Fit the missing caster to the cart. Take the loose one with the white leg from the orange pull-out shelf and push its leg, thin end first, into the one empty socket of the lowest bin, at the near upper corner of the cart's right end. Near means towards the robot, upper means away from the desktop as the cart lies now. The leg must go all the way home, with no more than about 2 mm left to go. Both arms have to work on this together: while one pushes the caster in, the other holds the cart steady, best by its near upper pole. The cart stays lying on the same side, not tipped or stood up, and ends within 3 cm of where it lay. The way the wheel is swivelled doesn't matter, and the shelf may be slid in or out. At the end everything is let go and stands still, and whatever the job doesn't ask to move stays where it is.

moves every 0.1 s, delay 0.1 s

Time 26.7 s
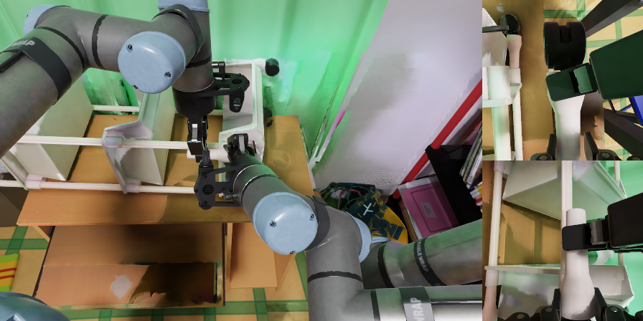C553 R497646361475554580499417556033 L483645358506598482498482402044

R549507508502501501490 L477494519503498481508
R566509511 L481502533505496473500
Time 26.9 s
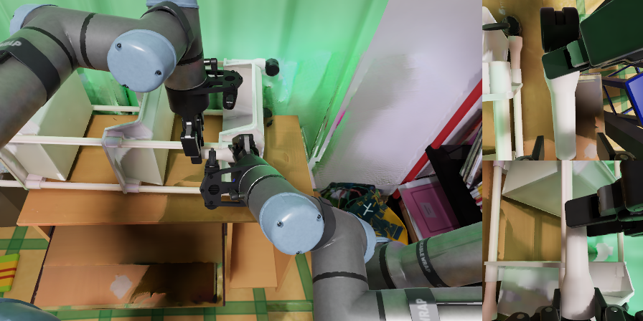C553 R504647362475554581500417555033 L479644360514598483498483401053

R578511513503501501490 L484509545506495467500
R582513515 L489515548506495466500
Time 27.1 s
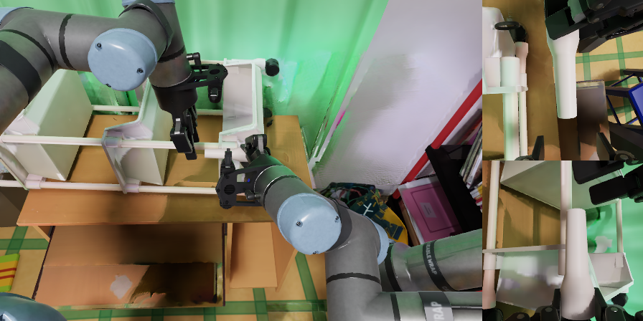C553 R510648363475553581500416555033 L478645363524596485497485401053

R582514515503500500490 L491518548506495466500
R570516519 L495524539505496474500
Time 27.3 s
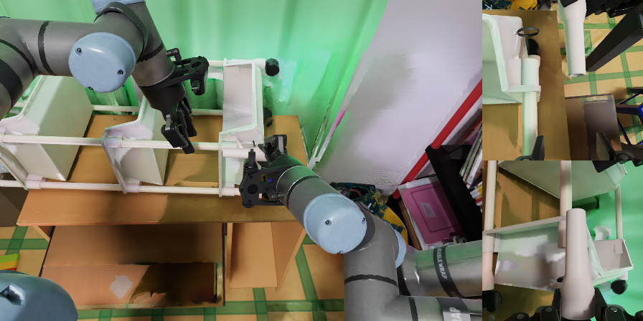C553 R523650366476552582501416554033 L477647370541590488498488401053

R557519521503500500490 L499528530504497481500
R541522526 L502532520503498488500
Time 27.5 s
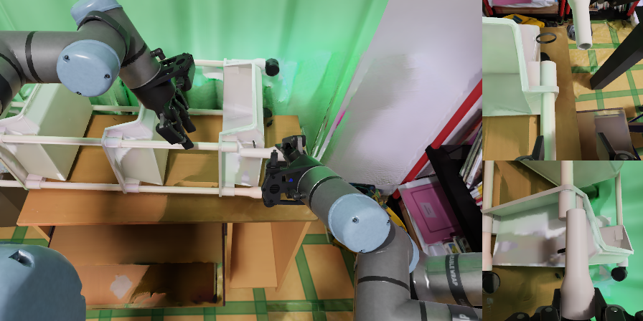C553 R529651367476552582501415553033 L477649373548587490498490401053

R529525530 L505535512502499494500
R520524529 L506534506501500497500
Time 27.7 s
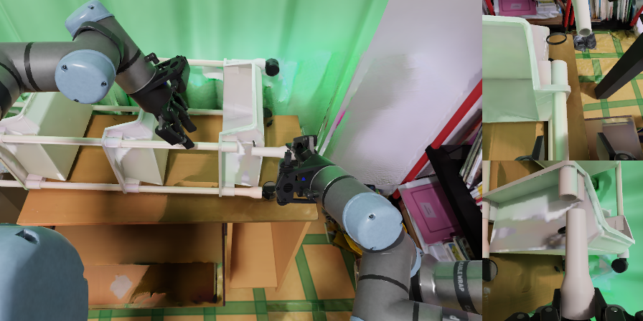C553 R534655372476551583501415552033 L477654376552585491498491400053

R514522527 L506531503
R509516519 L505523501500500499460
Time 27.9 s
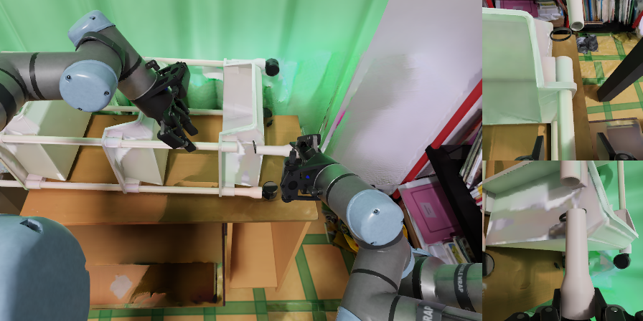C553 R535657374476550583501415552033 L478657376553585491498491400053

R505511513 L504516501500500500460
R502506507 L502510501500500500460
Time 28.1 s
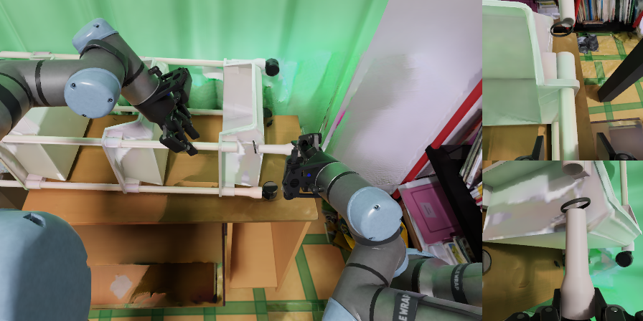C553 R537659377476550583501415552033 L478660376553584491498491400052

R501503503 L501505501
L500503501500500500463
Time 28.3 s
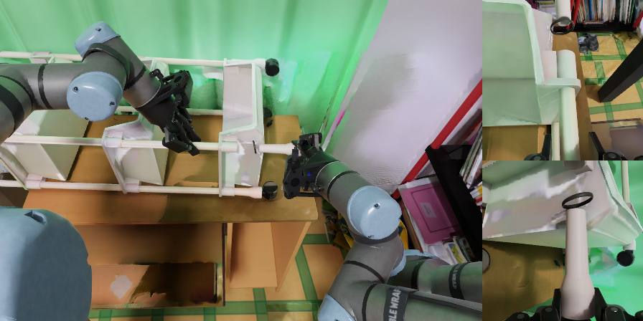C553 R537660377476550583501415552033 L479661376553584491498491400023

L500502501500499500477
L500502501500499500482
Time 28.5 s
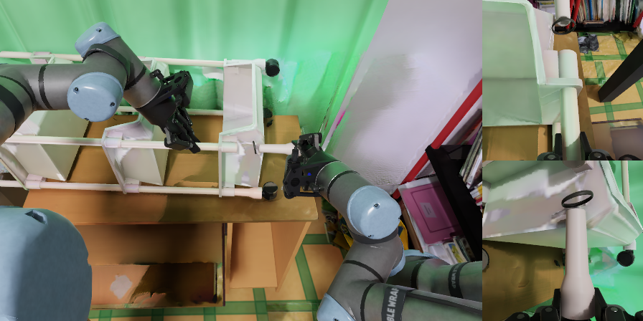C553 R537660377476550583501414552033 L479661376553584491498491400019

L500502501500499500481
L500502500500500500481
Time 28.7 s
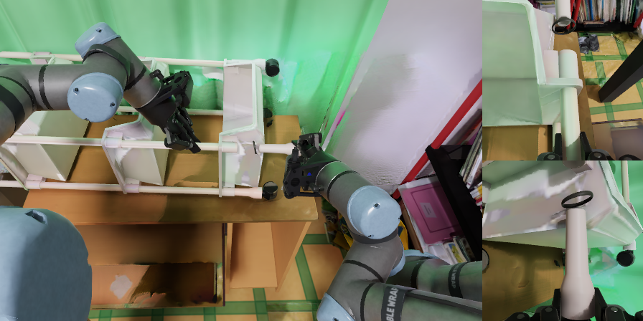C553 R537660377476550583501414552033 L479661376553584492498491400019

hold
hold
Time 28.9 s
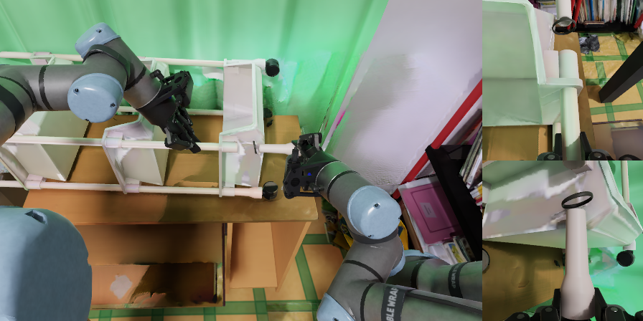C553 R537660377476550583500415552033 L479661376553584492498491400019

hold
R495500500
R490500500
R484500500
R479500500
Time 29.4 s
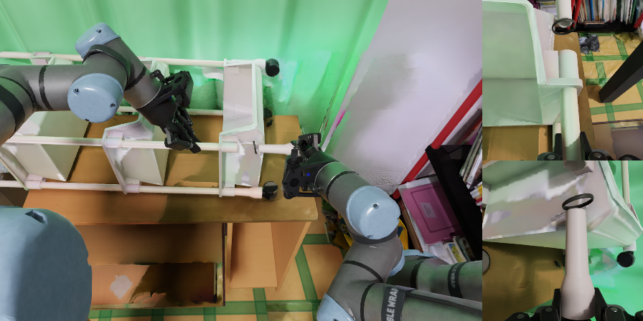C553 R536660377476550583500415552033 L479661376553584492498491400019

R476499501
R474499501
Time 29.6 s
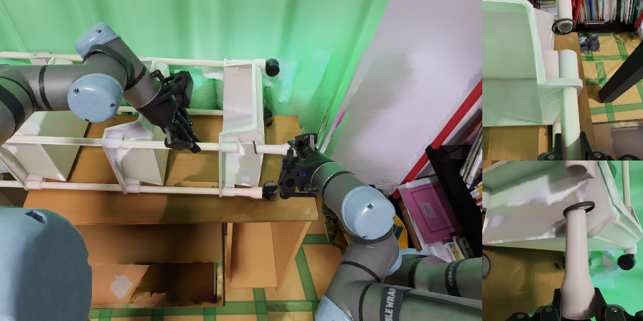C553 R533660377476550583500415552033 L479661376553584492498491400019

R475499501
R475499501
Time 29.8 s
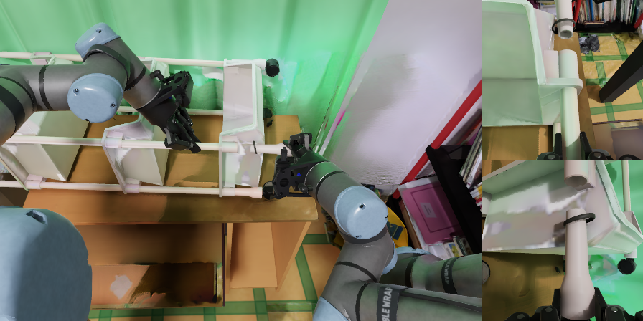C553 R530660377476550583500415552033 L479661376553584492498491400019

R481499501
R487499501
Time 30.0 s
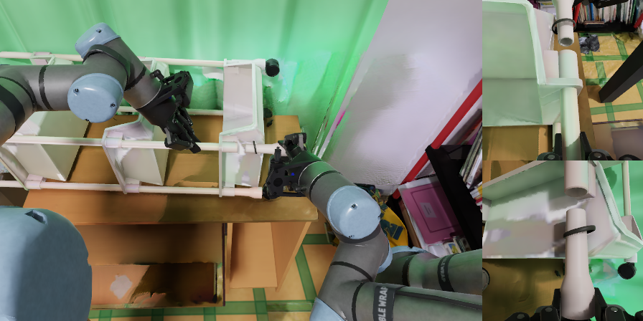C553 R527660377476550583500415552033 L479661376553584492498491400019

R492499501
R496499501
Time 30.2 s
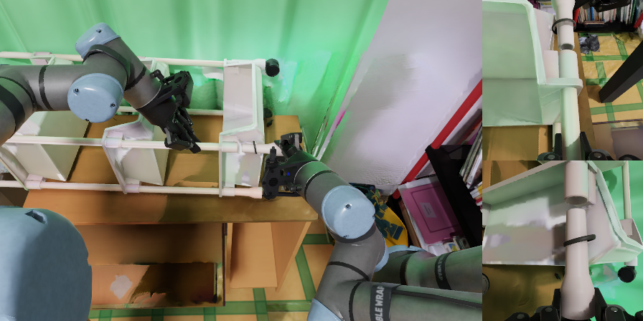C553 R526660377476550583500415552033 L479661376553584492498491400019

R498499501
hold
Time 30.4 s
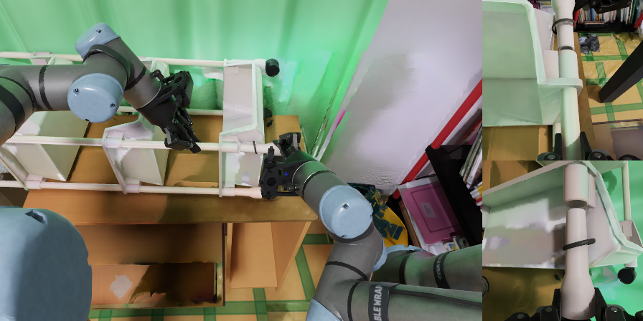C553 R525660378476550583500415552033 L479661376553584492498491400019

hold
hold
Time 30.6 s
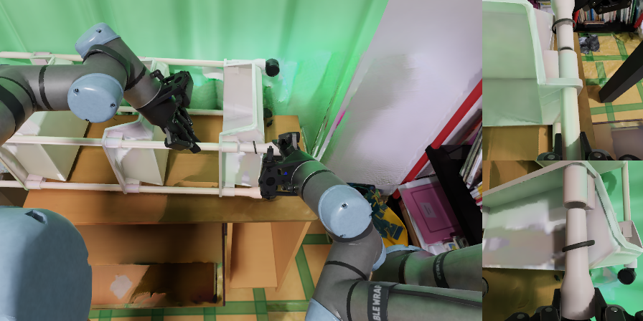C553 R525660378476550583501415552033 L479661376553584492498491400019

hold
R499500500
R496500500
R493500500
R491500500
R489501501
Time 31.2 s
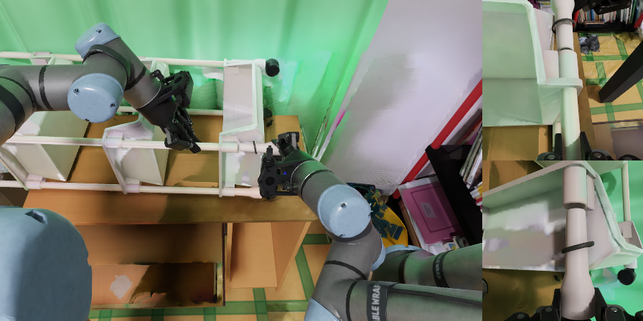C553 R524660378476550583501414552033 L479661376553584492498491400019

R488501501
R487501501
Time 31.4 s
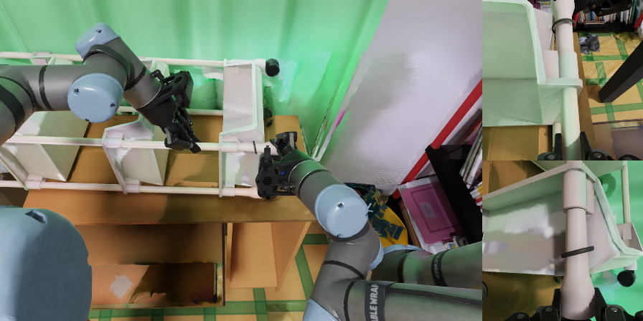C553 R523660378476550583501415552033 L479661376553584492498491400019

R486501501
R485500501
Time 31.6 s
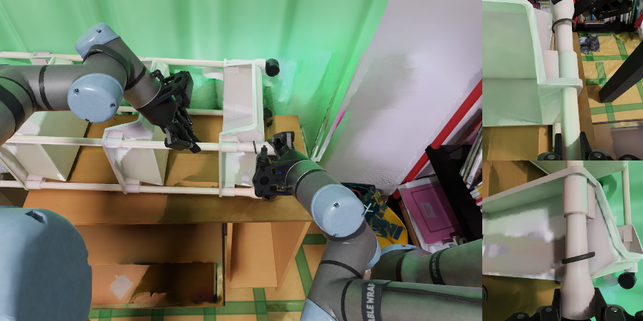C553 R522660378476550583500415552033 L479661376553584492498491400019

R485500500
R489500500
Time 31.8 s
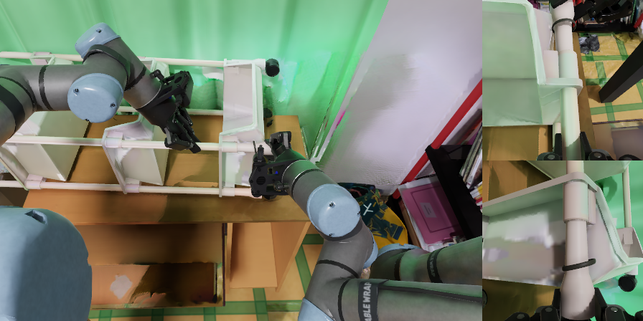C553 R520660378476550583500414552033 L479661376553584492498492400019

R490500499
R492500499
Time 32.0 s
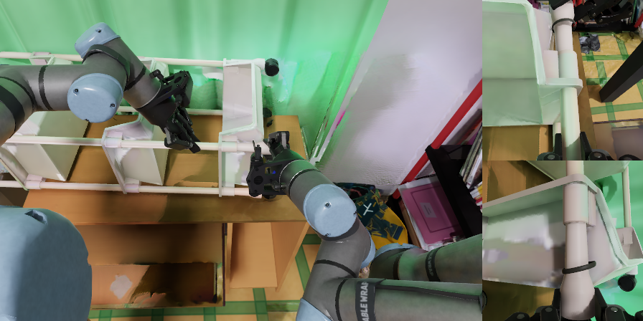C553 R519660378476550583501414552033 L479661377553584492498492400019

R494500499
R496500499
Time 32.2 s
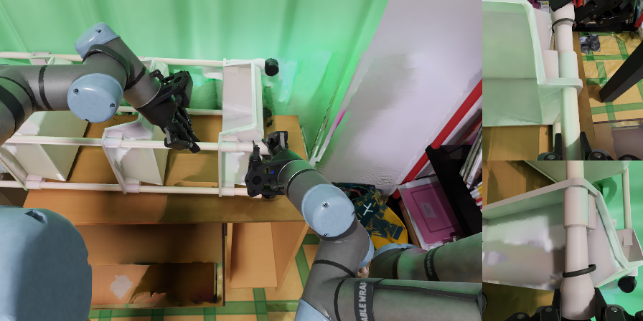C553 R519660378476550583501414552033 L479661377553584492498492400019

R497500499
R498500499
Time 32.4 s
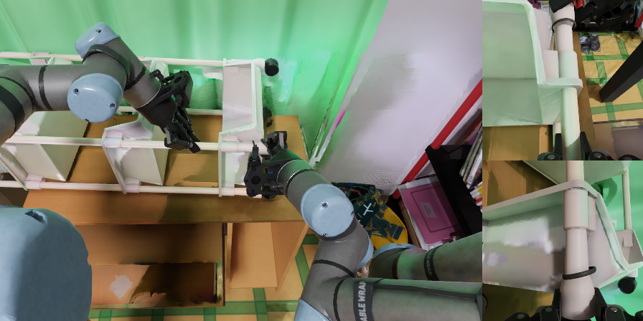C553 R518660378476550583501414552033 L479661377553584492498492400019

R498500499
R498500499
R498500499
R498500499
R498500499
R498500499
R498500499
R498500499
R499500499501499501519 L500501499
R500500499501499501519
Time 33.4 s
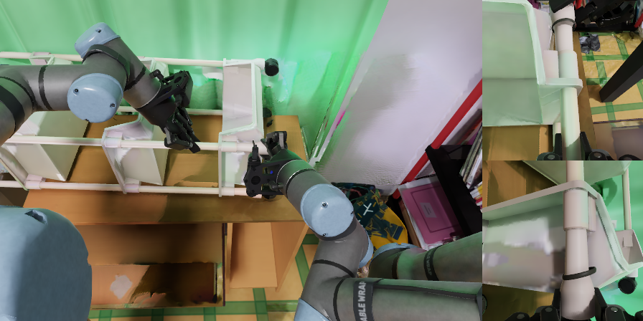C553 R518660378476550583501414552033 L479661377553584492498492400019

R501500499501499501519 L500500499499500500536
R501500499500499500519 L500500499499500500536
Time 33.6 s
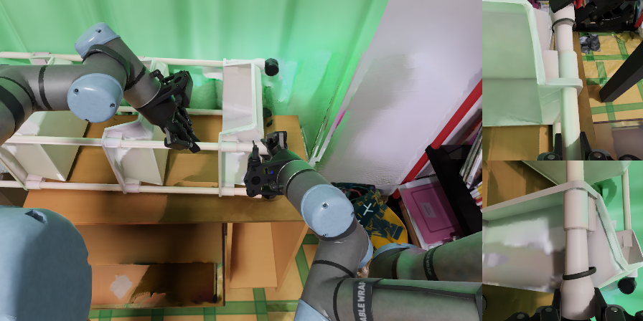C553 R518660378476550583501414551033 L479661377553584492498492400019

R501495491500500500519 L496490500499500500536
R502491482500500499505 L492481501500500500536
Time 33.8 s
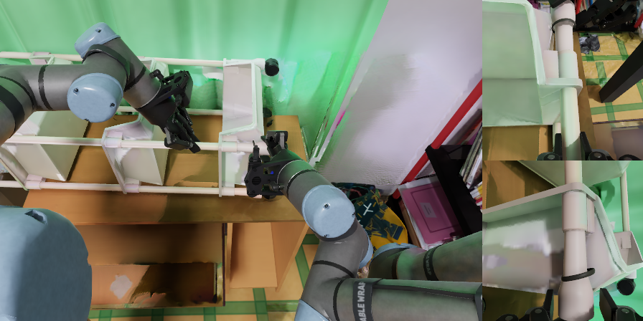C553 R518660378475549583501414551052 L479661376553584491498491400029

R500479471 L485465503500500500526
R497468464 L480452504501500500511
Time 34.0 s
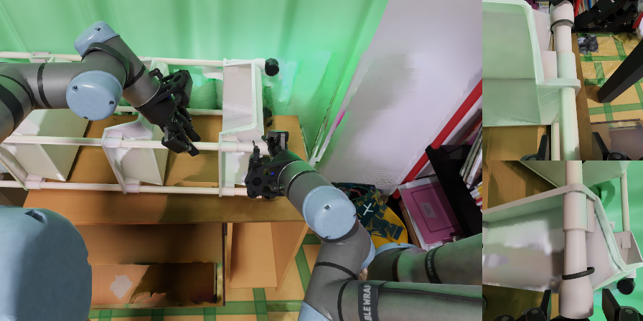C553 R518658376475549583501414551052 L478659376553584491498491400055

R495466466 L480451504
R494466471 L481454503
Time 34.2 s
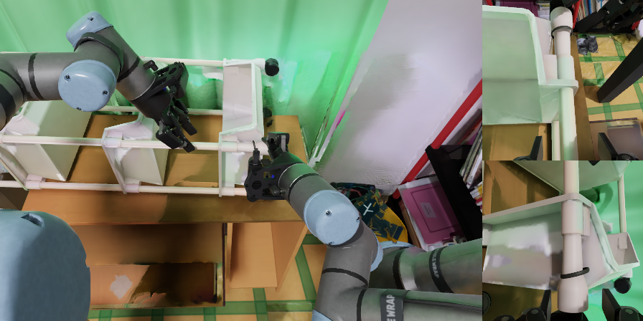C553 R518654371476550583500414551053 L476653377553584491498491400055

R495474481 L487467502
R497483488 L491478502
